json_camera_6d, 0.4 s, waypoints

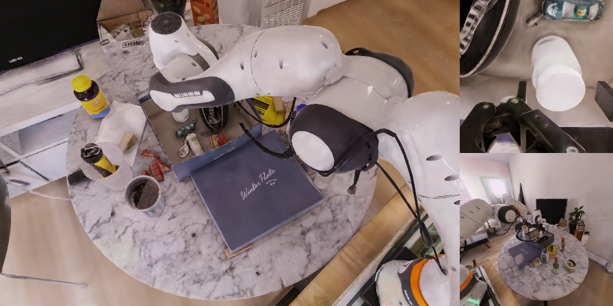R -171 -172 965, -9 32 94, -80 54 -26, 70. Camera 884, -1 -45 -89
{"arm": {"position": [-0.171, -0.172, 0.965], "rotation": [0.597, 0.775, -0.206, -0.797, 0.544, -0.262], "gripper": 0.070}}

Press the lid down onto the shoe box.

{"arm": {"position": [-0.114, -0.163, 0.863], "rotation": [0.720, 0.667, -0.193, -0.694, 0.698, -0.175], "gripper": 0.070}}
